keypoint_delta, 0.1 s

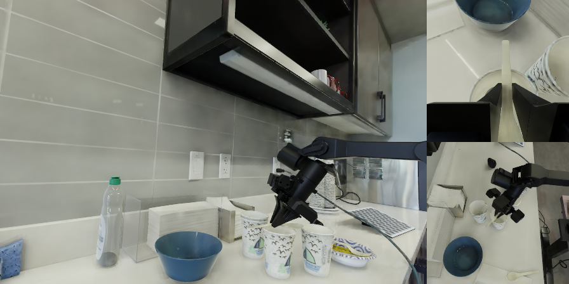R 176 164 573, -55 83 8, 1 -9 100, 9. Camera 295, 0 -8 100, 100 -6 0

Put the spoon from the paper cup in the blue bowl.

R500479498496498508496498499
